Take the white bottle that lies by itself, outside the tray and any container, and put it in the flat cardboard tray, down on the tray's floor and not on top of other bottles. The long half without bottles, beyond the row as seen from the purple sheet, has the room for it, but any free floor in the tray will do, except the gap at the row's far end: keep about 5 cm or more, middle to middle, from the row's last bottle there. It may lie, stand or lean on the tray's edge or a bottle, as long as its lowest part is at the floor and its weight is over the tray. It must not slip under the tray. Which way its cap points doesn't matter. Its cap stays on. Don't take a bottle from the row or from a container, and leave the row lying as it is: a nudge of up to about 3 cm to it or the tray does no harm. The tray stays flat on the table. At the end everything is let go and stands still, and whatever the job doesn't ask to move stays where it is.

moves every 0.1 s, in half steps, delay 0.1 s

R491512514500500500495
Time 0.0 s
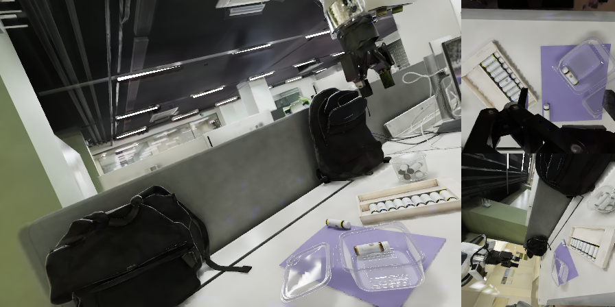C504 R587514386502600496412500453082e643429285

R483526527500500500495
R465554559500498500492
R449576582500496500495
R435594605500494500492
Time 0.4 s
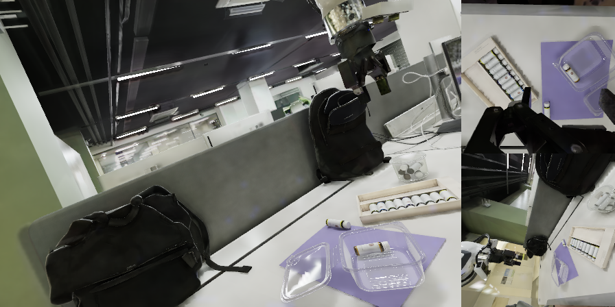C504 R584520391501600497412500453073e639427291

R425604617500492500495
R420606626500490500492
R418608629500490500495
R417608631500490500492
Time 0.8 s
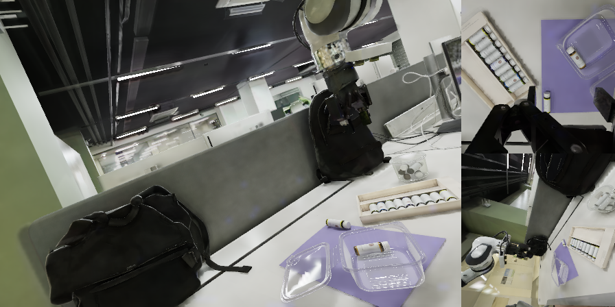C504 R576533404500600499413499451064e631425307

R418608632500488500500
R422614627501488498492
R424620624501488498495
R429630615501490498492
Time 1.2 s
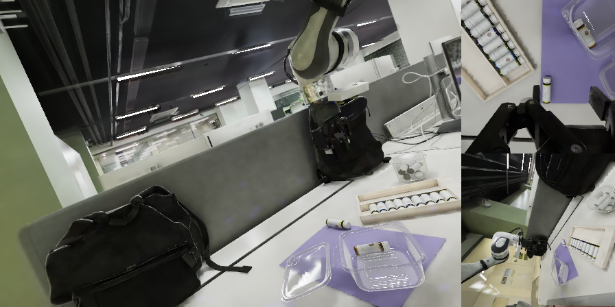C504 R564552423500600499415499448053e618431332

R434638606503490500495
R444644594503492500495
R453648580501492498500
R462636562501494498500
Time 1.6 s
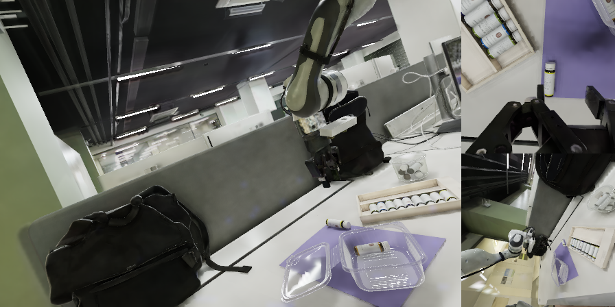C504 R557573434500600499416499446048e608441349

R471624548
R478594536
R484570529
R488538524
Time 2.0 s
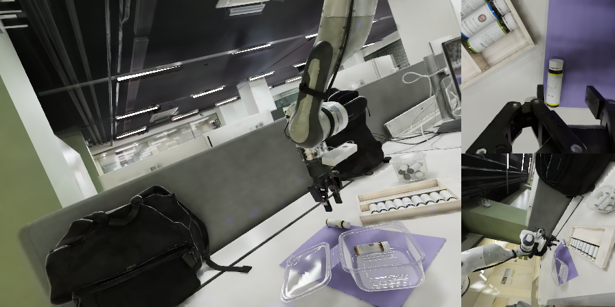C504 R554591438500600498416499445048e602451359

R492514519
R493498518
R496492515
R496494512
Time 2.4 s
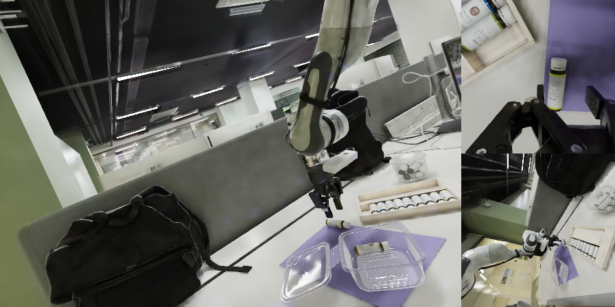C504 R554593439500600499416499445048e601454362

R497494510
R498496509
R499498504
hold
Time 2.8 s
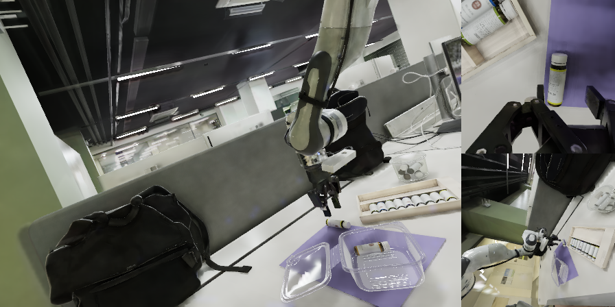C504 R553592441500600500417500444048e601454362

hold
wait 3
R502520504500504500500
R501540506500506500500
R499556507500508500500
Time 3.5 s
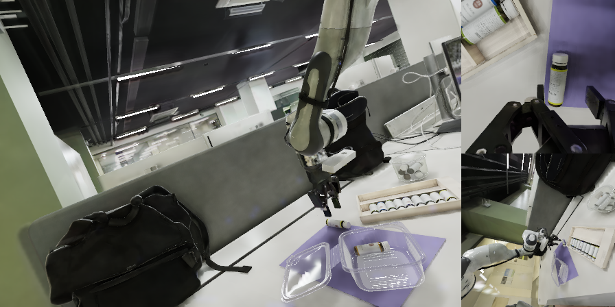C504 R554594441500600500417500444048e600455362

R496566507500508500500
R494558508502508501500
R491546508502508501500
R491528505502506501500
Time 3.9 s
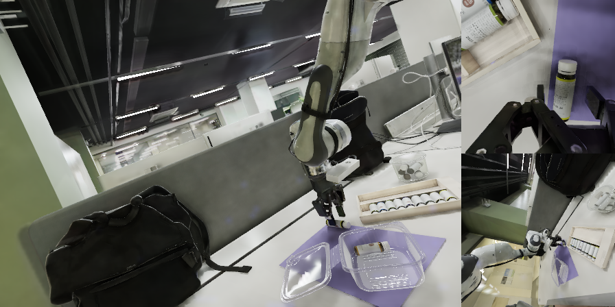C504 R554603441501600499417500444048e599459365

R491514505502506501500
R491504505502506501500
R493500505502508501500
R495500503502508501500
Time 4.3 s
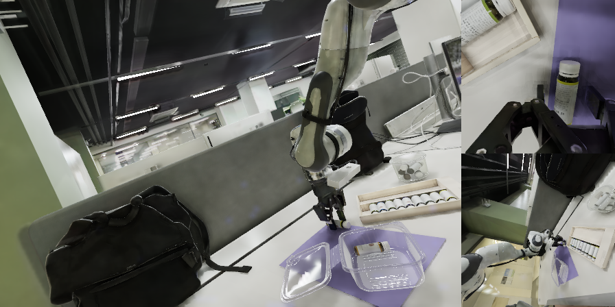C504 R554605441501600499417500444048e598461366

R496500502502508501500
R497502500500508503500
R497502500500506503500
hold
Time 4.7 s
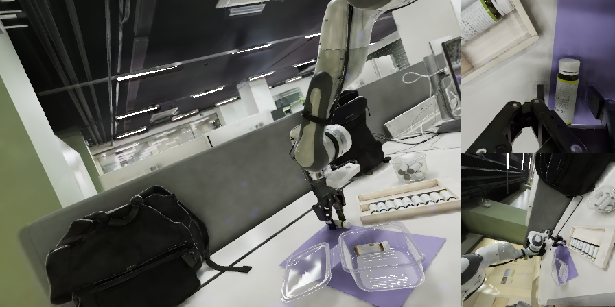C504 R553605442501600500416500446048e598462366

hold
R498500499500502503460
R498500499499500502460
R500500497499500502460
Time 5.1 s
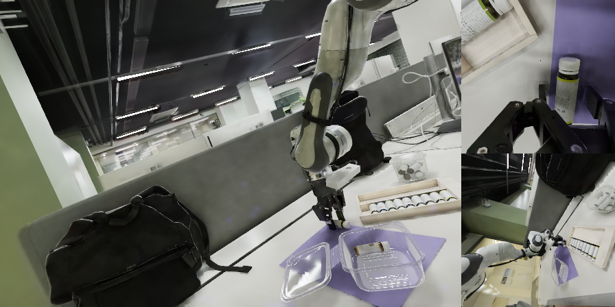C504 R553605442500600500415500447040e598462367

R500500497499500502465
R500500497500500500475
R500498497500498500478
R500498497500498500478
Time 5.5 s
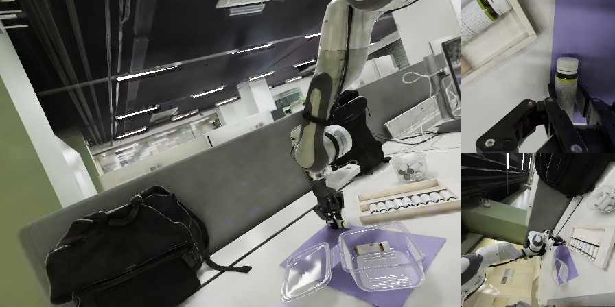C504 R553605442500600500415500447023e598462367

R500498497500498500478
hold
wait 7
R503482497
R504464498
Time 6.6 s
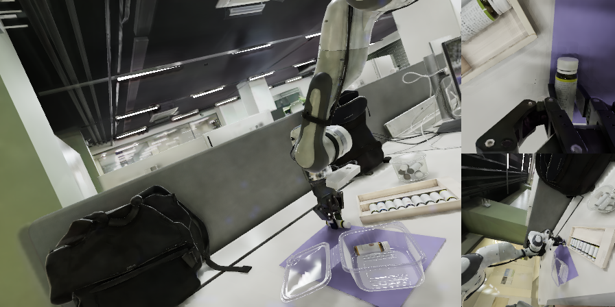C504 R553605442500600500416500446023e598461366

R521432499500498500490
R541402500500496500490
R585400497498480499490
R623410495497468497490
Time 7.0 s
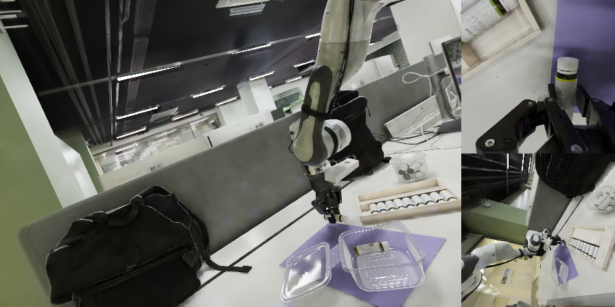C504 R554599443499600502417500445023e600458365

R653438493495456496490
R668462490495450496490
R668478490497446497490
R664484492497444497490
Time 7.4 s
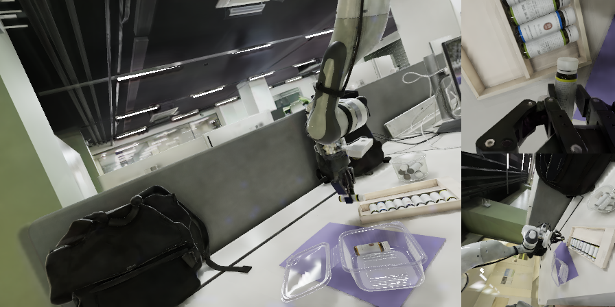C504 R579591444499600500433500426023e612449362

R657484497500448500490
R655482500501450498490
R645490502503466500490
R640498503503478500490
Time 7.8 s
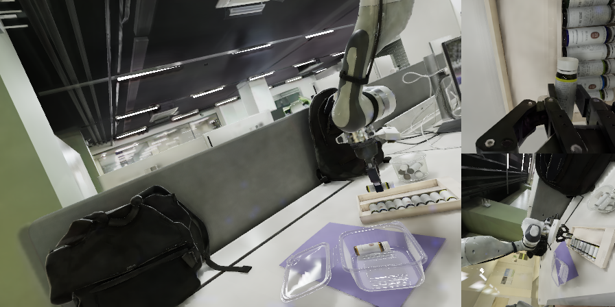C504 R603590445499600499452499412023e623446362

R607520502501488498490
R578540502501494498490
R543552504
R522562508
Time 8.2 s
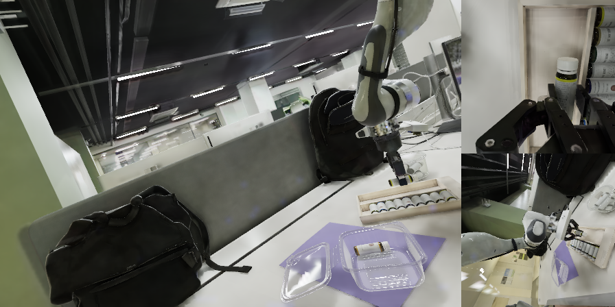C504 R617593444499600499456499410023e629446362

R511560512
R510552513
R509538518
R511526522
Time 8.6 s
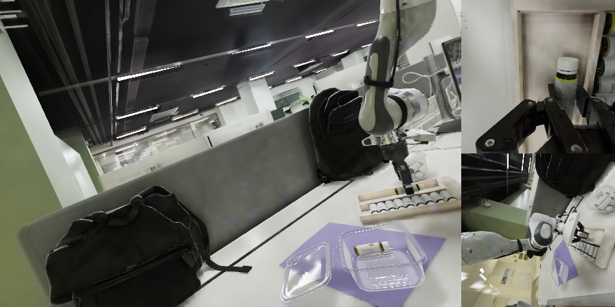C504 R618601442499600499456498410023e629450366

R511516524
R511510524
R511508524
R511506522
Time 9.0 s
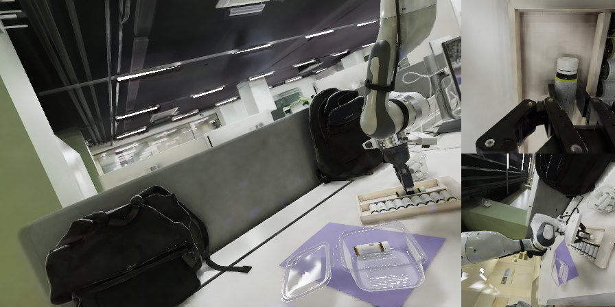C504 R618604442499600499456498410023e629451368

R511506522
R511506522
R511506522503498497514
R510504519503500497514
R507502514501500498514
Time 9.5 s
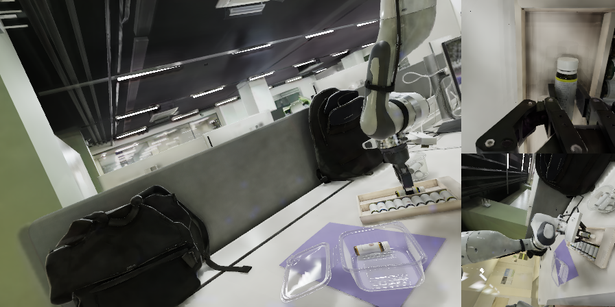C504 R618604444499600500457499410031e629452368

R503500505501502498507
R500486500
R498474499
R498442496
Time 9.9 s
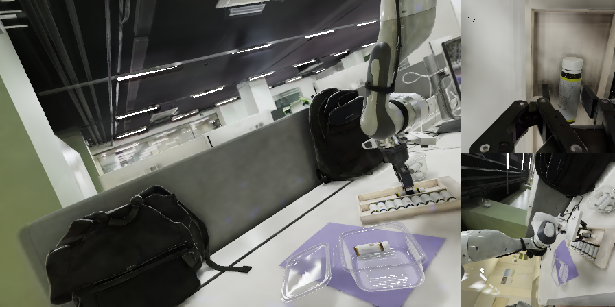C504 R619604446500600500457500410038e629452368

R498410493
R499380489497502500523
R498360480496502499523
R499368473494502501539
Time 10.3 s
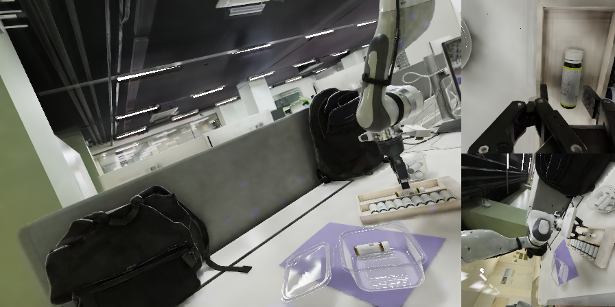C504 R619593449500600502457502410050e629447364

R495384468494502501531
R495424462495502503522
R493458461495502503513
R492482460495502503505
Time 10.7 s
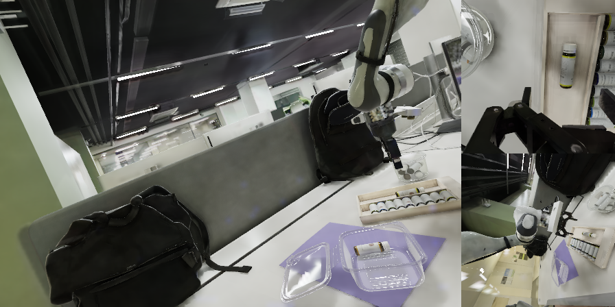C504 R620579450502600503458503409081e629441357

R492492462493502505500
R491492467495502503500
R491490470495502503500
R492488475
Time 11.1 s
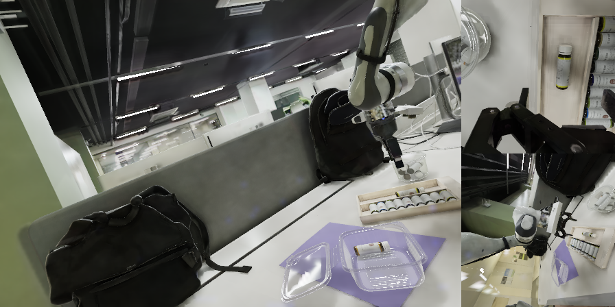C504 R620580447501600501457501410081e629440355

R494486482
R496488489
R499494494
hold
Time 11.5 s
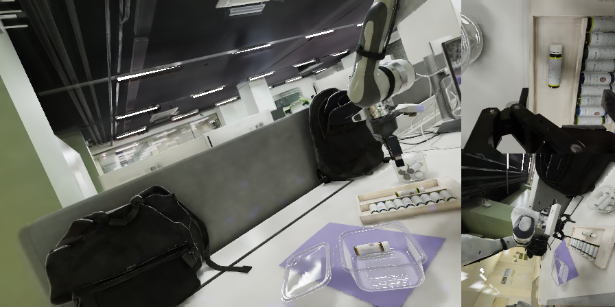C504 R619578445500600500457500410081e630439354

R502504501
R500506503
R501504506
R499504504
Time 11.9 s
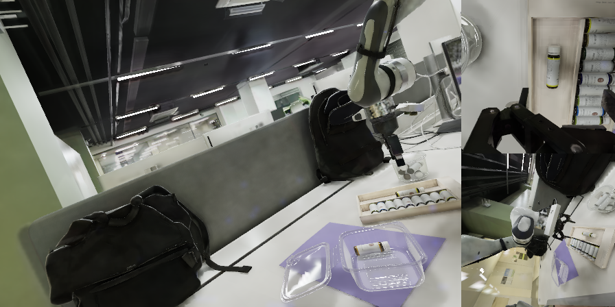C504 R619578444500600500457500410081e630439353

R499504504
R499504504
R501504506
R501504506
R499504504
R501504506
R501504506
R501502506
R499502507
R501500506
R499500504
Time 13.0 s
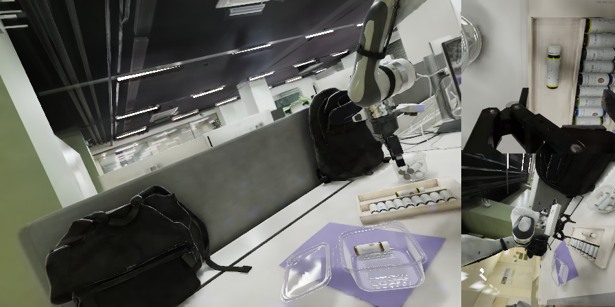C504 R619578445500600499457500410081e630439354

hold
hold
hold
hold
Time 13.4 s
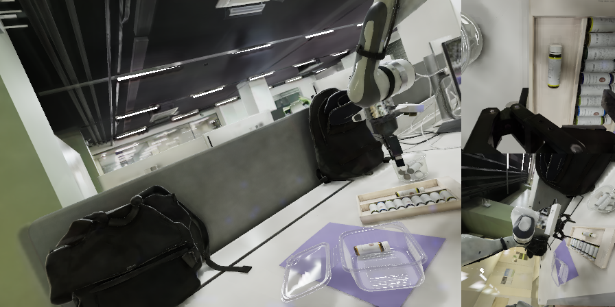C504 R619578445500600500457500410081e630439354

hold
hold
hold
hold
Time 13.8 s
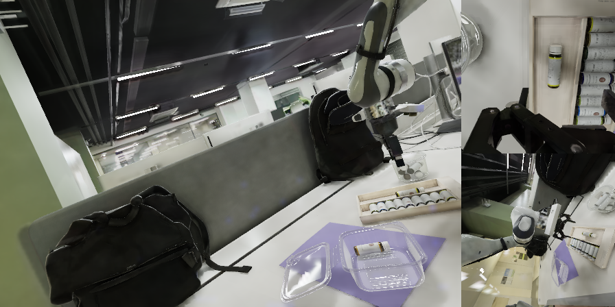C504 R619578445500600500457500410081e630439354

hold
hold
hold
hold
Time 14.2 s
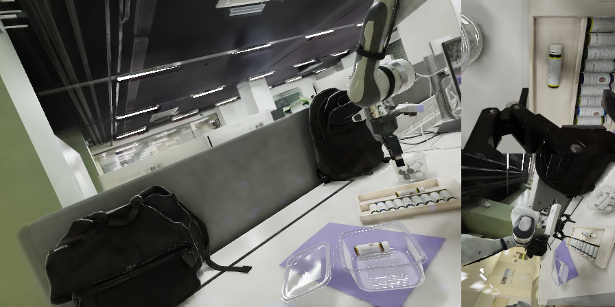C504 R619578445500600500457500410081e630439354

hold
hold
hold
hold
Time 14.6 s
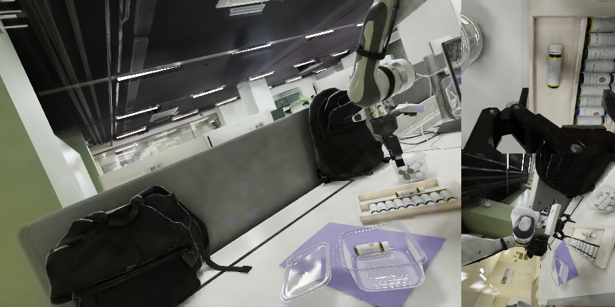C504 R619578445500600500457500410081e630439354

done
